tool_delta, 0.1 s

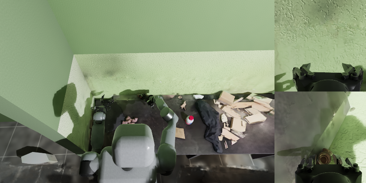R 42 1457 833, -55 67 50, -49 -75 45, 48. L -279 1259 735, 11 28 95, 99 1 -12, 89. Camera 1479, 0 85 53, 100 -1 0

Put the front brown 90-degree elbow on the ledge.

R501500494500500500500
